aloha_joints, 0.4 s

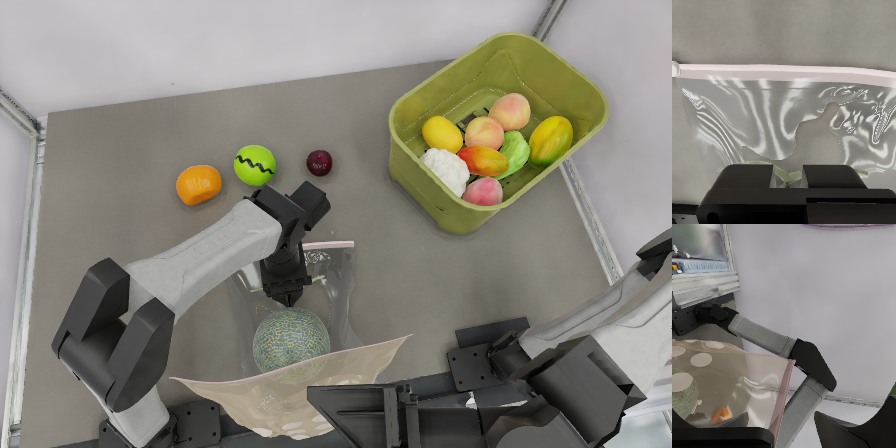R joints 114 53 54 -15 33 -84, 0 14 350, 16 97 -19, 1 19 98, 73. L joints -48 110 78 -64 3 -48, 165 57 53, -11 5 -99, -1 -100 -5, 2. Camera -10 10 826, 37 -8 -92, -19 -98 1
[-0.839, 1.921, 1.362, -1.120, 0.052, -0.839, 0.03, 1.986, 0.924, 0.951, -0.257, 0.572, -1.460, 0.99]

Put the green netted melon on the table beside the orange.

[-0.696, 1.875, 1.449, -1.225, 0.035, -0.356, 0.00, 1.986, 0.924, 0.951, -0.256, 0.572, -1.460, 1.00]
